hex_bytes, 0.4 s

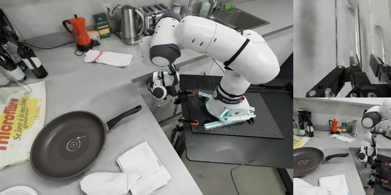R 143 922 819, 21 72 66, 33 58 -74, 26. Camera 1100, 0 77 64, 100 0 0

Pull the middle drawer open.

8187E69A18808117F2B32
